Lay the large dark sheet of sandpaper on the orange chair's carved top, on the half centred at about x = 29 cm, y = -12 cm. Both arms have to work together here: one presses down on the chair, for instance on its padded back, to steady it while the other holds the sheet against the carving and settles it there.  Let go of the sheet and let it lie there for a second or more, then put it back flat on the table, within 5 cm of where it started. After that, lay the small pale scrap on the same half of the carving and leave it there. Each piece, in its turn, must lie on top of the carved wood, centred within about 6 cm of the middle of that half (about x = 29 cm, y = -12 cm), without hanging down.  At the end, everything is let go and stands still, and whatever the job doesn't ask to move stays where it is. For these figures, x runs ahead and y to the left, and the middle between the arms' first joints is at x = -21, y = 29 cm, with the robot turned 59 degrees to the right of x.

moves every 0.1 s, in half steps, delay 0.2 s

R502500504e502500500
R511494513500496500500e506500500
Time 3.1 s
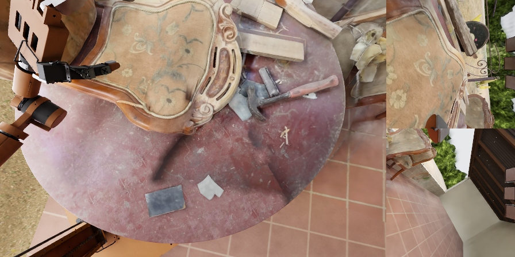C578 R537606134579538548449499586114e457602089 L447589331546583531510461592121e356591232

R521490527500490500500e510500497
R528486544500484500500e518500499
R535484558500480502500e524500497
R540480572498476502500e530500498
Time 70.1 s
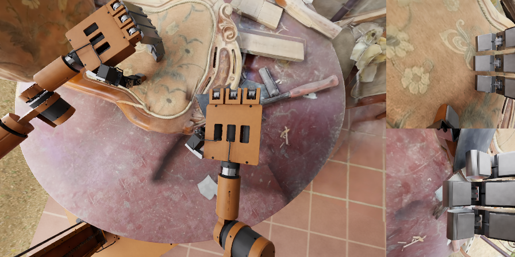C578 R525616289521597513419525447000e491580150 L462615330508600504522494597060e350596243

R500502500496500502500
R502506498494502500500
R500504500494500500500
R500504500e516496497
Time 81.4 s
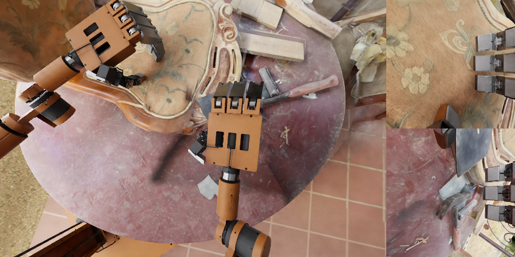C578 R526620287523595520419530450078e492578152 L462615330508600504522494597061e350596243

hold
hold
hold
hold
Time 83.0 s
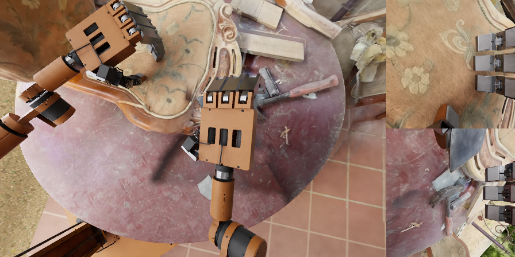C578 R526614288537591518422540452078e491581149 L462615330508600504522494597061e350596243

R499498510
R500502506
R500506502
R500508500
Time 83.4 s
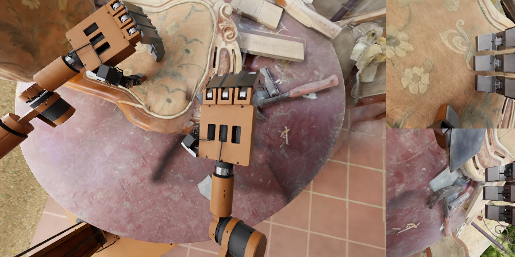C578 R526614290537591518422541452078e490579151 L462615330508600504522494597061e350596243

R500506500
R498504500
R498504500
R500506500
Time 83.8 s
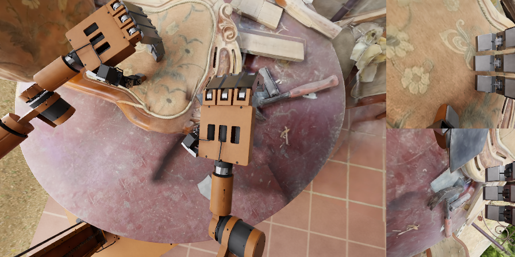C578 R526616290537591518422541452078e490578152 L462615330508600504522494597061e350596243

R500506500
R500504500498500502500
hold
R500504498
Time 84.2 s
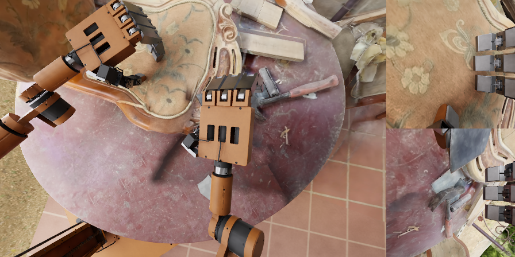C578 R526617290536592517422540452078e490578153 L462615330508600504522494597061e350596243

R500504498
R500504498
R500502500
R500504498
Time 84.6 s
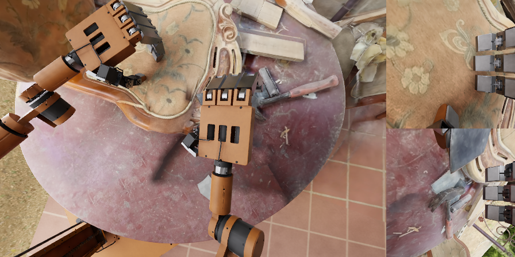C578 R526617290536592517422539452078e490578153 L462615330508600504522494597061e350596243

R500506498
R500504498
Re508502494
hold
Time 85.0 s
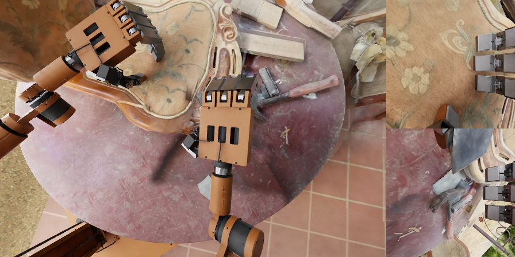C578 R526618290536592517422540451078e490578153 L462615330508600504522494597061e350596243

hold
hold
hold
hold
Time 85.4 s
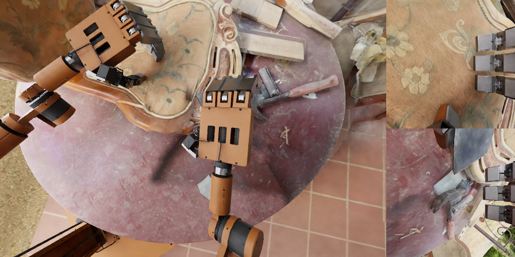C578 R526618290535592517422539452078e491578152 L462615330508600504522494597061e350596243

hold
hold
hold
hold
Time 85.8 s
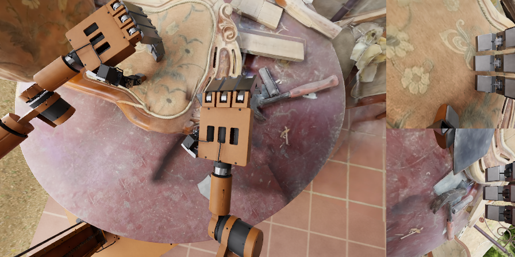C578 R526618290536592517422539451078e491578152 L462615330508600504522494597061e350596243

hold
hold
hold
hold
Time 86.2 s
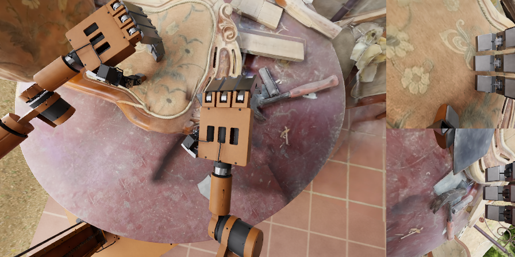C578 R526618290536592517422539451078e491578152 L462615330508600504522494597061e350596243

hold
hold
hold
hold
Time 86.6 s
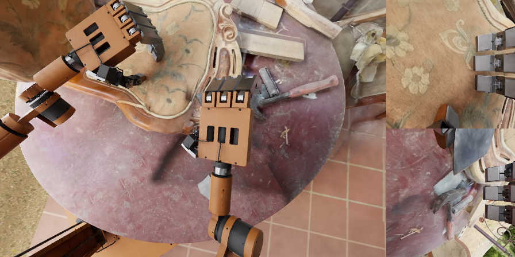C578 R526618290536592517422539451078e491578152 L462615330508600504522494597061e350596243

hold
hold
hold
hold
